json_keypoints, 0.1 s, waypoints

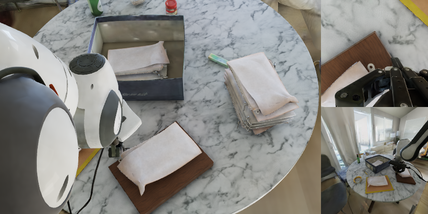R 381 9 70, -3 1 -100, 100 9 -3, 1. Camera -10 -192 869, 55 10 -83, 5 -99 -9
{"arm": {"points": [384.8, 8.2, 189.7, 370.5, 8.0, 70.1, 391.7, 9.9, 69.4]}}

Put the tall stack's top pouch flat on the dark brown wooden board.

{"arm": {"points": [382.3, 6.6, 179.2, 371.0, 6.0, 59.3, 391.3, 8.1, 59.1]}}
